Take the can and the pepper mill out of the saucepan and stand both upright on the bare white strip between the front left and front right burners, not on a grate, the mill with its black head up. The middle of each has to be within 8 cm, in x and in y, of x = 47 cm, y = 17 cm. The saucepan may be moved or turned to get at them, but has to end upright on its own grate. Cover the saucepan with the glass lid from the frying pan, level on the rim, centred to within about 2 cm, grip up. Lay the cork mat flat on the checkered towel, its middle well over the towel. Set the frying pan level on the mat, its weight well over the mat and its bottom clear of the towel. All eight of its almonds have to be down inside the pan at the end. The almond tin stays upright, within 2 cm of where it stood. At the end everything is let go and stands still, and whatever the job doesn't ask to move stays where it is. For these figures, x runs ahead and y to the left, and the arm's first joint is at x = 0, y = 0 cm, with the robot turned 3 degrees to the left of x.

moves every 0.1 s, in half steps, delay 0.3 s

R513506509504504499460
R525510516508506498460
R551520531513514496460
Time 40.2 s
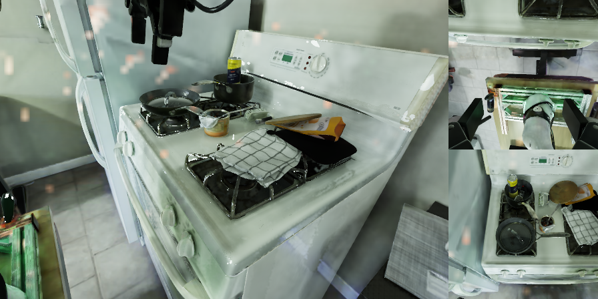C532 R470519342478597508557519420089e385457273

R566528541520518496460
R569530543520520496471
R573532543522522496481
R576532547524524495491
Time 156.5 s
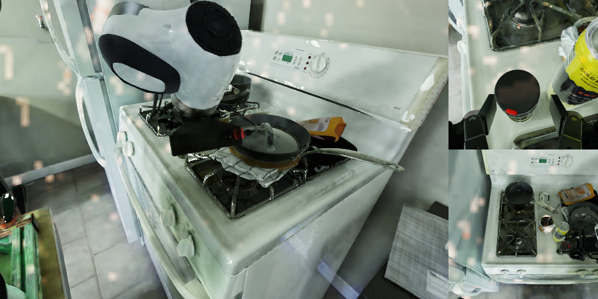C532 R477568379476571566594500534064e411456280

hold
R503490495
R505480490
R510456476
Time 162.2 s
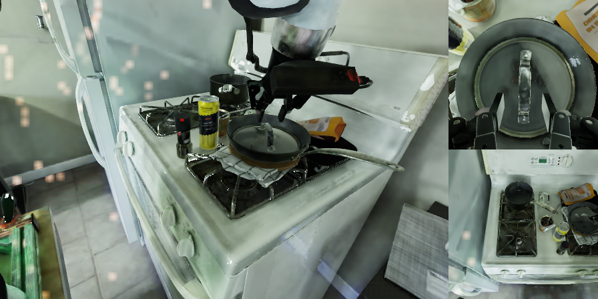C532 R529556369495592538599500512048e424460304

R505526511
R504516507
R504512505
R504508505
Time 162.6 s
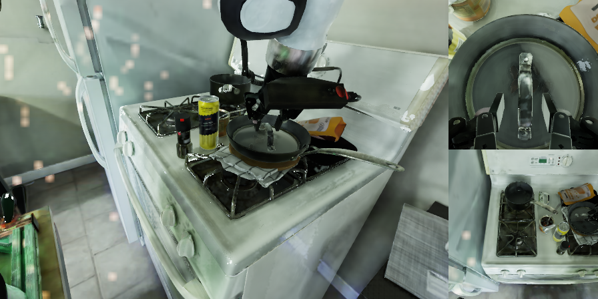C532 R528562371496593537599500510048e425461307

R504508505
R504508505498500501460
R504508505498500501460
R505508503498500501460
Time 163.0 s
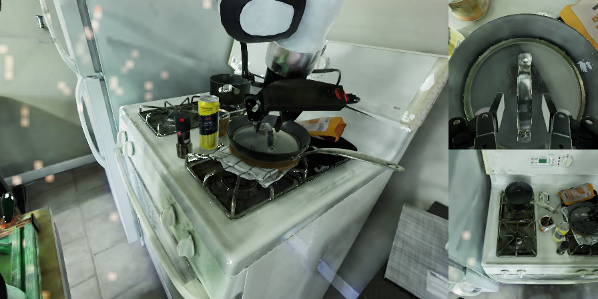C532 R529563372496593537599500510048e425462307

R506508500498502501467
R506504500500502500478
R502504499500500500484
R502504499498500501484
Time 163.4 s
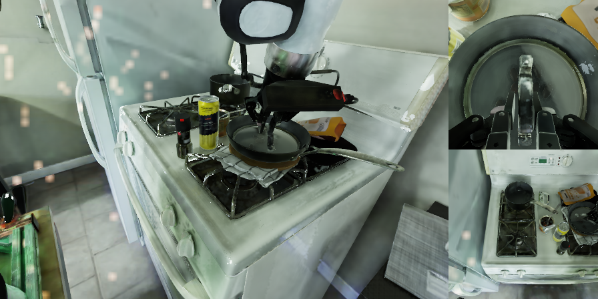C532 R528563372496593537599500510023e426462308

R502504499498500501484
hold
hold
hold
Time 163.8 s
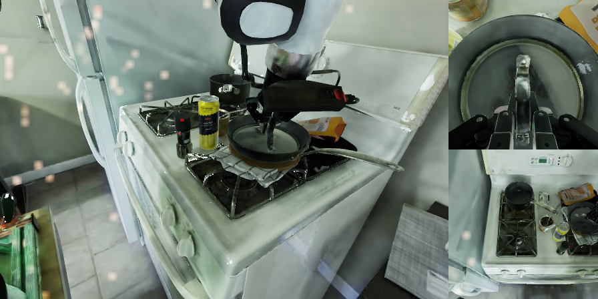C532 R529564372496593537599500510016e426462308

hold
R501486498
R499470498
R499440498
R499412498
R498398501
R495394497
R490414495
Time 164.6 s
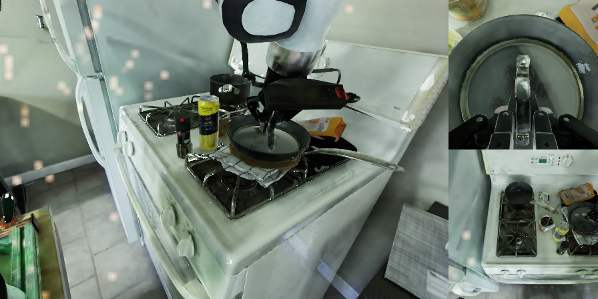C532 R529563372496593536599500510017e426462308

R487434491
R485452490
R483460490
R483462492
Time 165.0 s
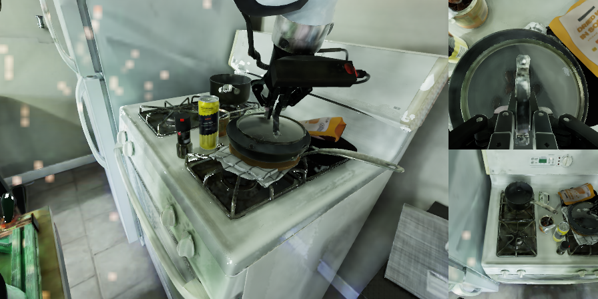C532 R531554373497594535599500510017e426461307

R483462492
R484464494
R486470496
R491484496
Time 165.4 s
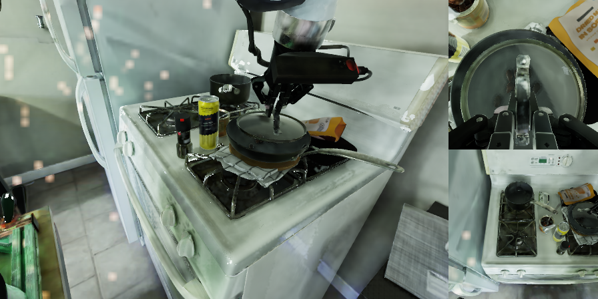C532 R531553373496594535599500510017e425461306

R493498498
R496510499
R498514501
R501510502
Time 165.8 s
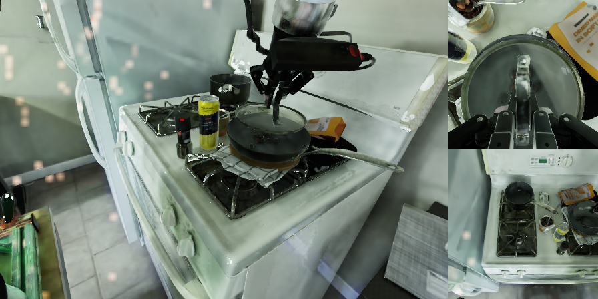C532 R529547372496593537599500510017e423460303

R505504503
R507502502
R509500502
R509500502
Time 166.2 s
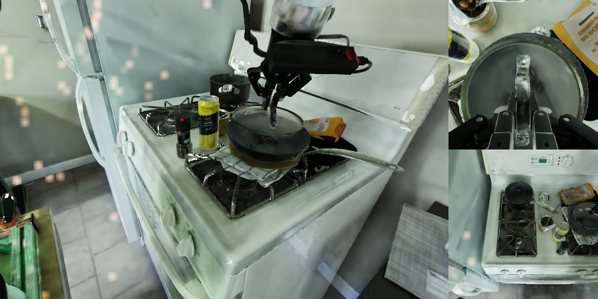C532 R528548372495593536599501510017e423460303

R509500502
R507502502
R505502503
R503502503
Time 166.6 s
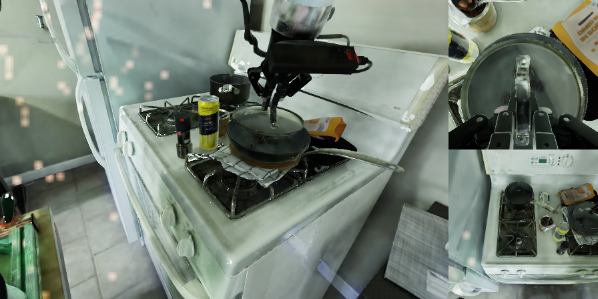C532 R528548372496593536599501510017e423460303

R502502501
hold
hold
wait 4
R504490515502504499490
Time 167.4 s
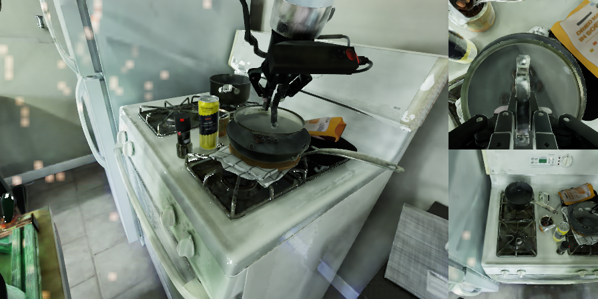C532 R529549372496593536600500510017e423460303

R506482529502506499490
R512462563501514502490
R515446594501520502490
R518432620501526502490
R518426634499528502490
R513436625497526505490
R510450612497524505490
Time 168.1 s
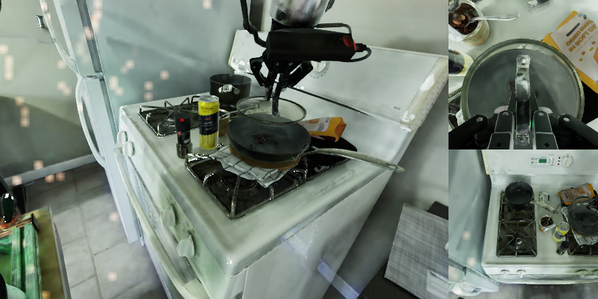C532 R531543380500593537600499503017e424460306

R507462596495522506490
R495476589495522506490
R484484588495522506490
R474490589495522504490
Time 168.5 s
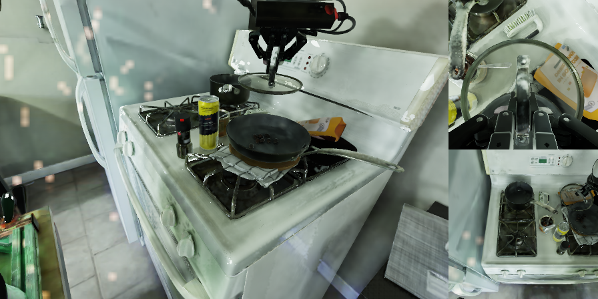C532 R532533399505592539600499491017e425463313

R465496589495522504490
R464498590497522503490
R465500589496522501490
R477502565498516501490
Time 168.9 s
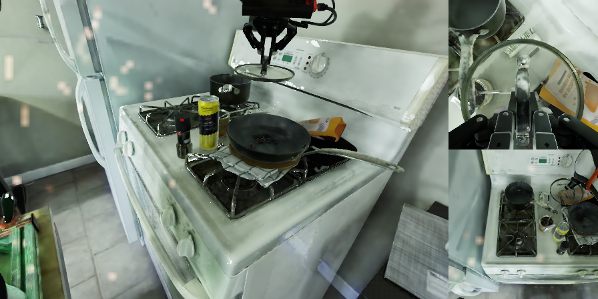C532 R529530412507592537598500480017e426466319

R479502564498516499490
R478504569498518501490
R473502579498520501490
R478502567498516499490
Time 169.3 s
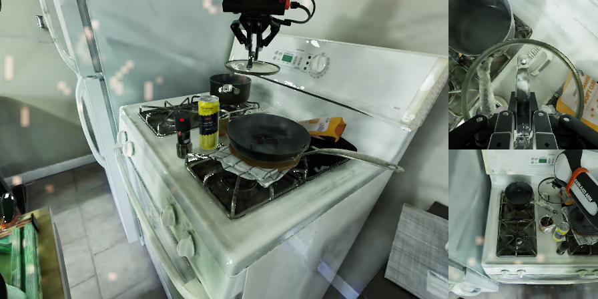C532 R522529425509593536596501472017e424468324

R479506571498516499490
R480510575498516499490
R478512583499518498490
R486512567498514499490
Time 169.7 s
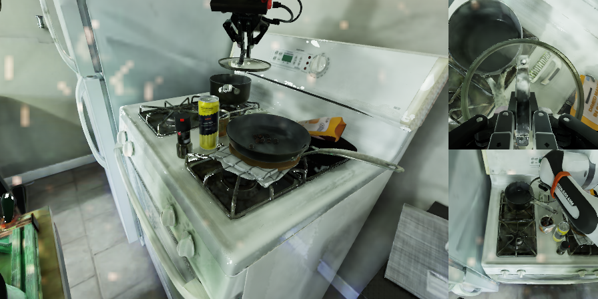C532 R517529435512593535594501465017e424470329

R490518572498512499490
R493524575498512501490
R491528584498514501490
R492526567498510501490
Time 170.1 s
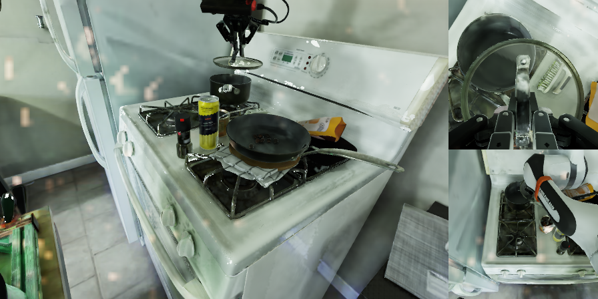C532 R513531446514593534591501459017e423474335

R492534567496510501490
R492536565496510501490
R492538567497510503490
R496530549497508503490
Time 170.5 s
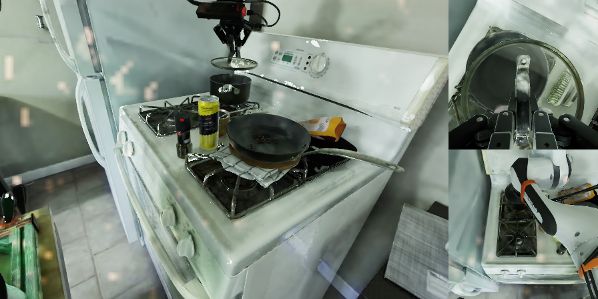C532 R511533456517592534589501454017e424480341

R500534537497506503490
R507536523497504503490
R506536515497504505490
R505534511497504505490
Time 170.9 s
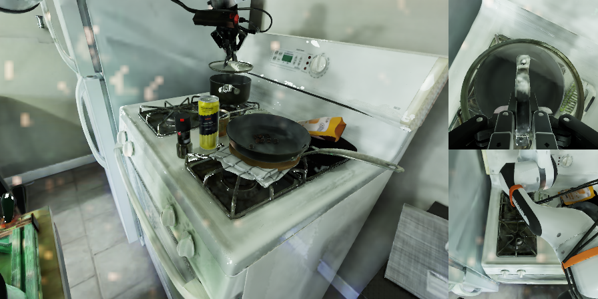C532 R508538466519593533587500451017e426488347

R504530507499504504490
R503528503
R502524501
R504524501
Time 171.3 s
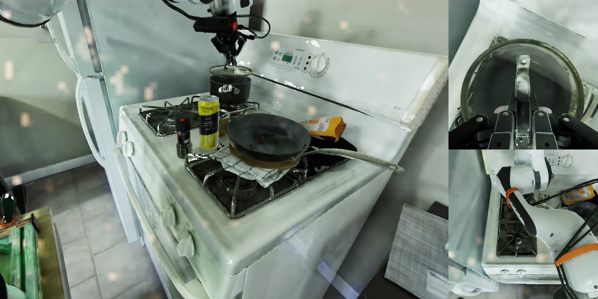C532 R509543469519593532587499450017e427493350

R502522499
R502522499
R501522498
R501518496
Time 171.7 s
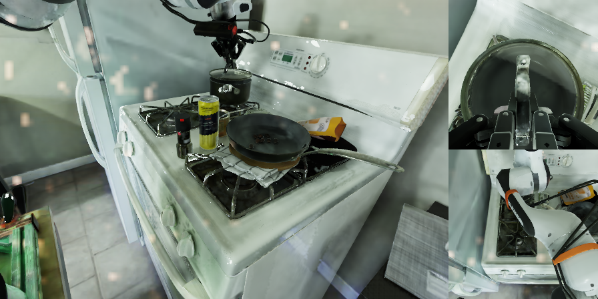C532 R509546469519593531586499450017e427494351

R501516496
R501512496
R501510496
R501510496
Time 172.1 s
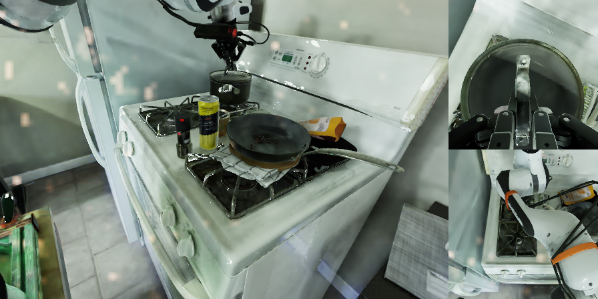C532 R509547470520593531586499450017e427494351

R501510496
R501510496
R499506496
R499502496
R496502495
R496502495
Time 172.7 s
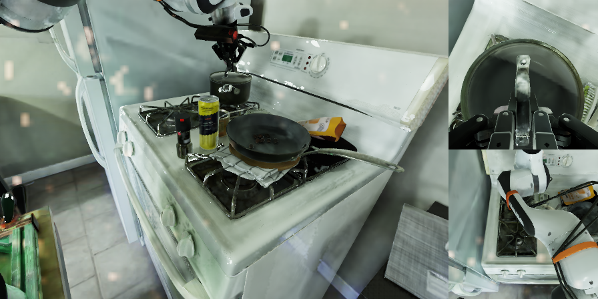C532 R509549470519593532586500449017e428494351

R496502495
R496502495
R496502495
R496502495
R496504495
R497502497
R497502497
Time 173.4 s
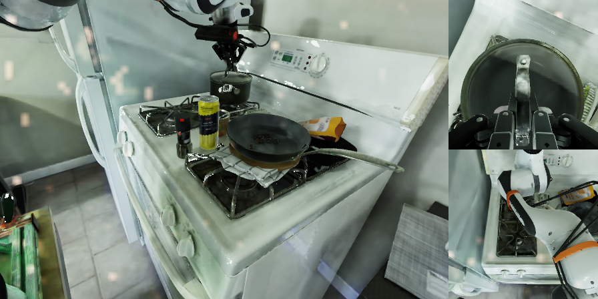C532 R509548470519593532586501449017e428494351

hold
hold
R500502500498498501530
R500502500498498501530
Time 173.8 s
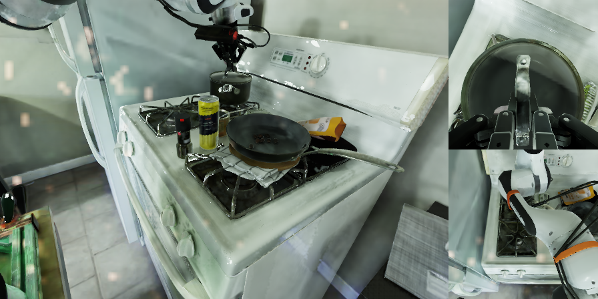C532 R509548469518593532586501449017e428494351

R500502500498498501529
R500500500498498501519
R501500502499498498509
R502498501
